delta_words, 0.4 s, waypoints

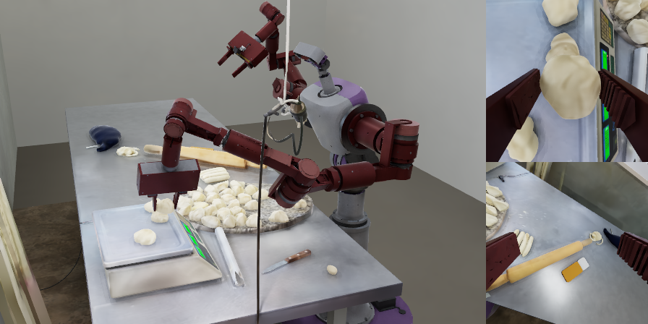R -62 413 2261, -72 63 -29, -60 -35 72, 92. L -223 651 1428, -18 89 42, 95 4 32, 50. Camera 827, 0 34 94, 100 0 0

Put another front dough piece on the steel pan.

R right 0 tipaway 0 L right 3 down 10 near 35 tipaway 2 ccw 6 tipright 2 close 2
